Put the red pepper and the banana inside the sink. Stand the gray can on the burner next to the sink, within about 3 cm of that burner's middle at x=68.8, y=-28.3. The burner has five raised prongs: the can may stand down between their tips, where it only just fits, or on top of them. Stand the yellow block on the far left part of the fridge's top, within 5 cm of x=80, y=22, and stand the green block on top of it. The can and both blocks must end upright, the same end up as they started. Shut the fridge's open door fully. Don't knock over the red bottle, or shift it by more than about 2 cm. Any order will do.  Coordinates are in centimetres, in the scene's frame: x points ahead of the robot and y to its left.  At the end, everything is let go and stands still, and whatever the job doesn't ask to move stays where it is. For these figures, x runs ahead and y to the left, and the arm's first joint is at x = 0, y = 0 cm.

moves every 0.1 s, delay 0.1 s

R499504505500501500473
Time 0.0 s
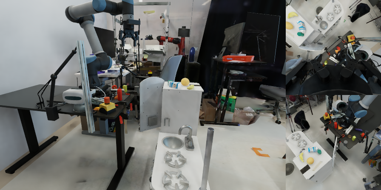C518 R476503536501600497419499441085

R497508509500502500473
R493520522500506500473
R489531534500509500490
R484547551501516500486
R480559564501522500500
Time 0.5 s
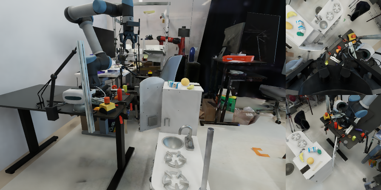C518 R475508542501600497416500446058

R476569573501528500500
R474575579501533500500
R473579581501537501500
R472582582501540501500
R472584581501542501500
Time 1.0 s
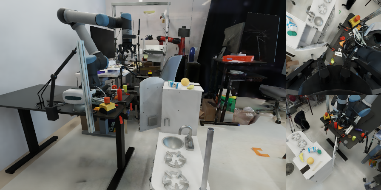C518 R469529564501600498403500475058

R472585580501543500500
R472587579501542500500
R472588578501541500500
R473591574502538500500
R473593571502535501500
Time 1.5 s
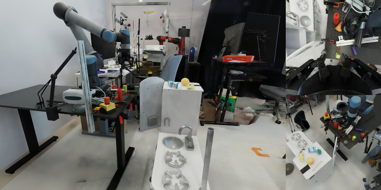C518 R463554588501600499402501519058

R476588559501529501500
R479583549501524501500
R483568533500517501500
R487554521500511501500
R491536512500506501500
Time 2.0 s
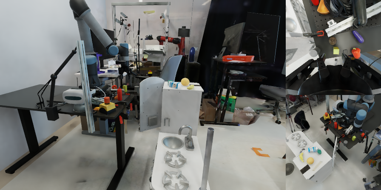C518 R459578604500600500410500544058

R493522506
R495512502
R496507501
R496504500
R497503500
